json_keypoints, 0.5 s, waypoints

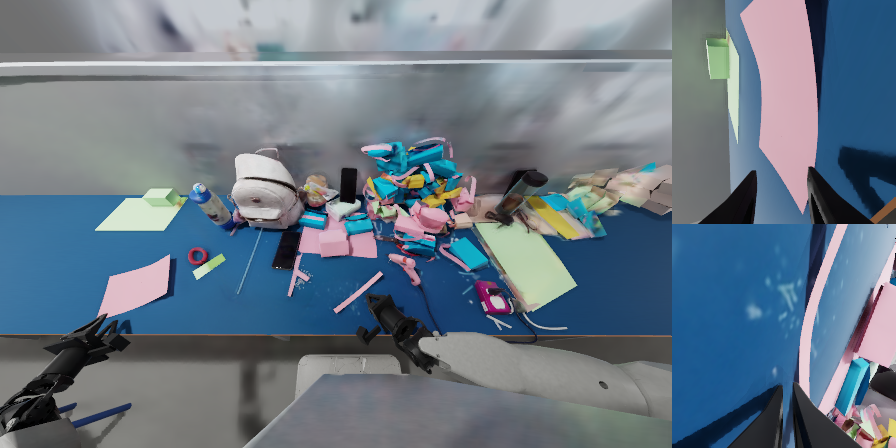R 327 -49 13, 68 42 -60, 43 43 80, 7. L 252 719 50, 89 21 -41, -38 -16 -91, 32. Base. Head 0 54. Camera 159 58 648, 59 0 -81, 0 -100 0
{"right": {"points": [245.0, -99.5, 84.0, 321.3, -54.3, 2.0, 332.7, -43.0, 23.1]}, "left": {"points": [145.6, 694.3, 98.6, 242.5, 715.0, 26.0, 262.3, 723.4, 73.5]}, "base": [0.0, 0.0, 0.000], "head": [0.000, 0.947]}

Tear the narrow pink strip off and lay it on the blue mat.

{"right": {"points": [242.1, -113.7, 100.3, 317.4, -72.6, 13.9, 334.3, -55.1, 46.7]}, "left": {"points": [120.0, 685.1, 142.1, 213.5, 705.0, 61.6, 240.0, 715.9, 125.4]}, "base": [-0.7, 0.7, 0.000], "head": [0.000, 0.939]}
